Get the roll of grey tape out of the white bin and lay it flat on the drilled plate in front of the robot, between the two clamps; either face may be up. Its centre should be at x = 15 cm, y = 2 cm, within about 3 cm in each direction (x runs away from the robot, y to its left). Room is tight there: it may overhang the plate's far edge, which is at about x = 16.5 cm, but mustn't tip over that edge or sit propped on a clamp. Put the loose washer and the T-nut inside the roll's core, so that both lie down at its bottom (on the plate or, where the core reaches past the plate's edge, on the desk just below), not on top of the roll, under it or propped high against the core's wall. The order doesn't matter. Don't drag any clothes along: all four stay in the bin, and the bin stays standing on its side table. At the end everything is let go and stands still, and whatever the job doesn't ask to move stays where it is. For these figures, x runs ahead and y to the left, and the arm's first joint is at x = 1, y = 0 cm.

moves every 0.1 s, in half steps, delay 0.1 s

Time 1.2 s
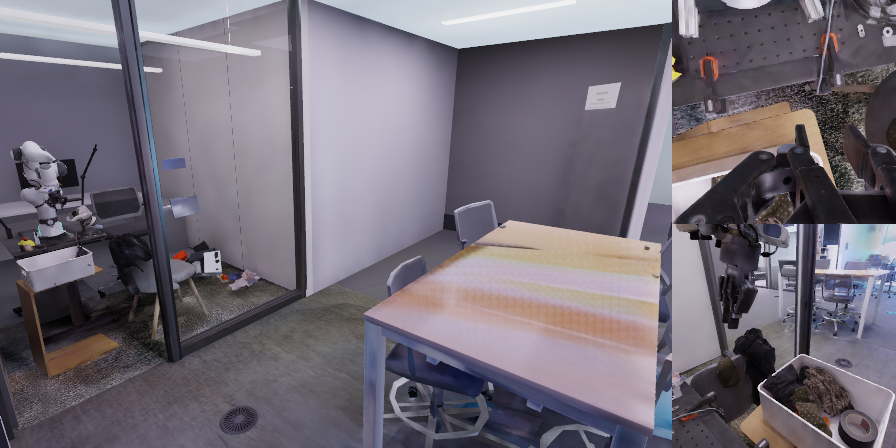C516 R000674928488595528578491562032e000569979

R541626623508502512500
R541628621510502514500
R543628621510502516500
R543628621510502516500
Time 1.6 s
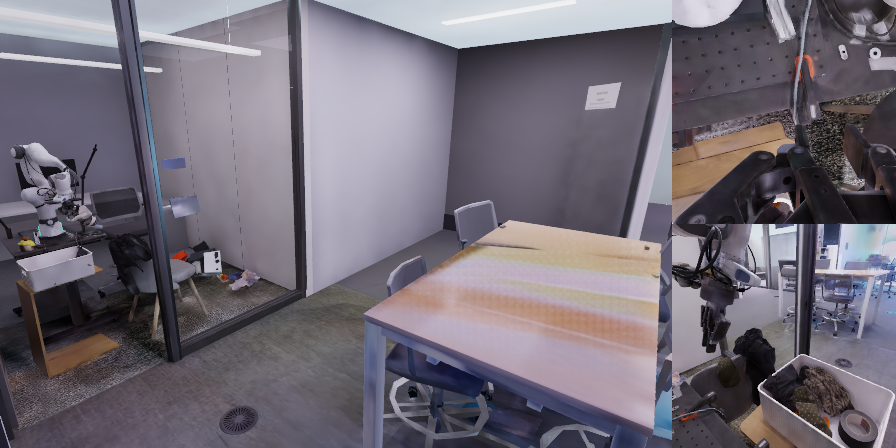C516 R000692946483593531577493563032e000565973

R545630623512502516500
R545632625512502518500
R545632625512502518500
R547622617512502518500
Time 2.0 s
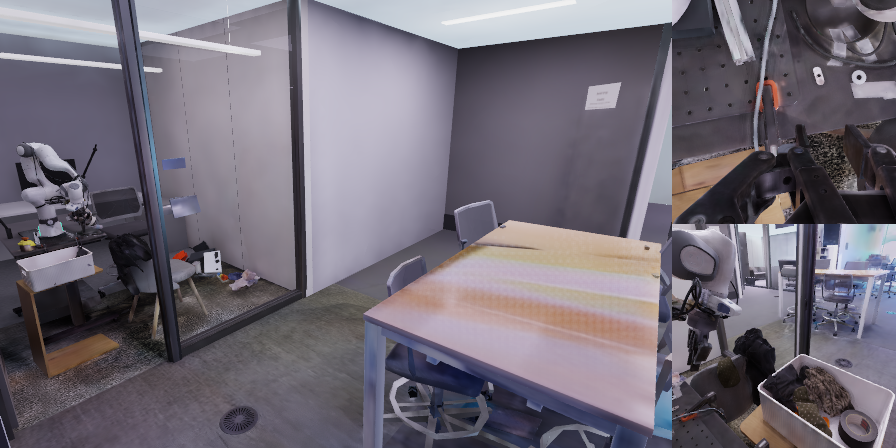C516 R000710964476591534577496564032e000563963

R551614611514502516500
R546590589512504514500
R538570569510504510500
R529544543506506506500
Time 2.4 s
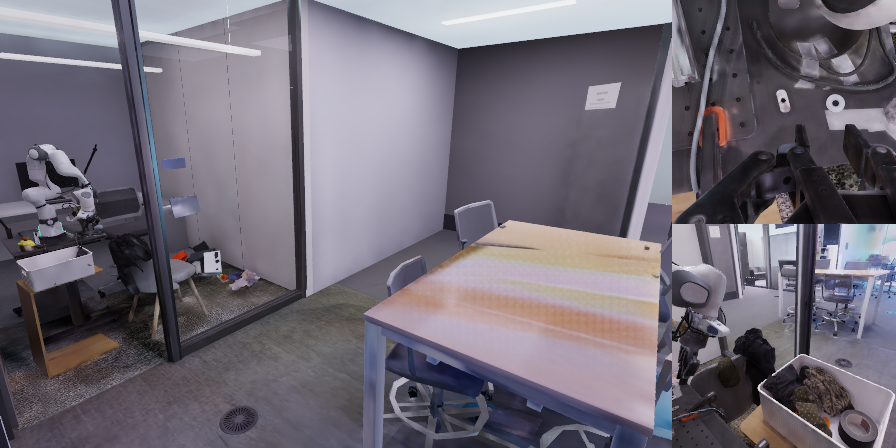C516 R002725977470587538576498565032e000566955

R521522525504506504500
R516506514
R512498508
R510496506
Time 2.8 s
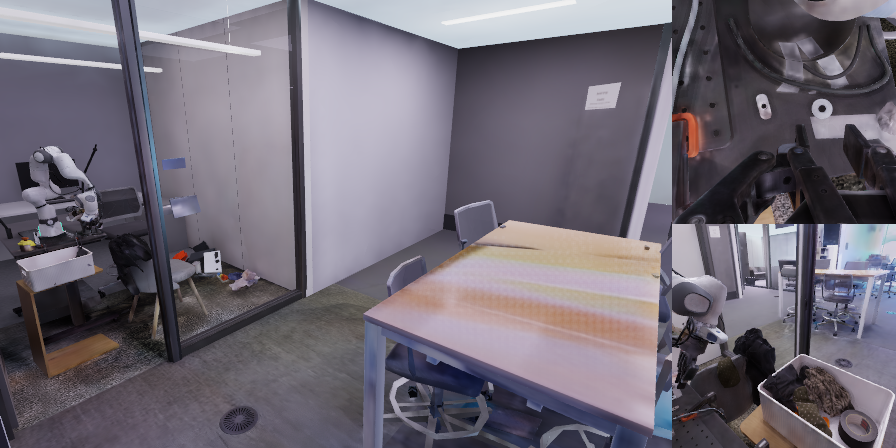C516 R003728980469586540577498564032e000569953

R508496506
R506496506
R504496506
R502498504
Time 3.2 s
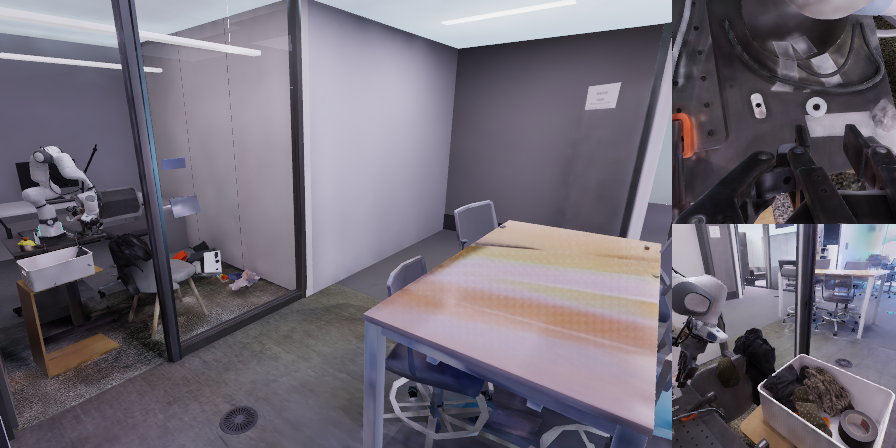C516 R004728980469586540578499563032e000569953

hold
hold
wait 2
R488514514
R475530527
